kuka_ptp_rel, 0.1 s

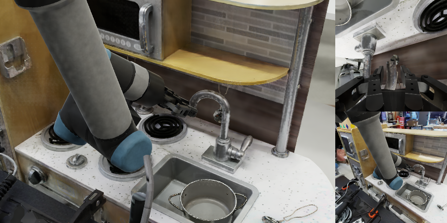R joints -193 -33 107 -215 -102 190, 717 -74 148, 70 -36 -61, 47 88 1, 31. Camera 13 -504 693, 68 47 -56, 57 -82 0

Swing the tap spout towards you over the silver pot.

PTP_REL {A1 -0.21, A2 0.65, A3 -0.91, A4 0.32, A5 0.15, A6 -0.15}
GRIP(31.6)
